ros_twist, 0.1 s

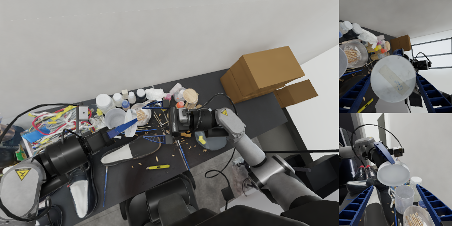R 368 16 210, 25 97 -1, 97 -25 -2, 101. L 377 73 221, 24 -94 -25, -18 -30 94, 93. Camera 269 73 735, 19 -27 -94, -32 -93 20

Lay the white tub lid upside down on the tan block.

right_twist: {linear: {x: -0.044, y: -0.048, z: 0.102}, angular: {x: 0.47, y: -0.16, z: 0.23}}
right_gripper: {position: 0.102}
left_twist: {linear: {x: -0.037, y: -0.070, z: 0.042}, angular: {x: -1.17, y: 0.49, z: 0.23}}
left_gripper: {position: 0.080}
